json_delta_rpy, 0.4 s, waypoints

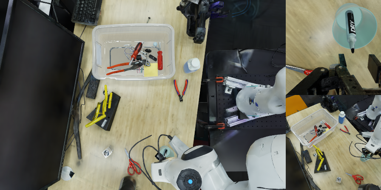R 455 273 148, 12 13 -98, -72 69 1, 36. Camera 544 3 1029, 0 -5 -100, -100 2 -1

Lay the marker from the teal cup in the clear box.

{"arm": {"position": {"x": 0.3, "y": 6.8, "z": -54.5}, "rotation": {"roll": -0.3, "pitch": -0.1, "yaw": -0.2}}}
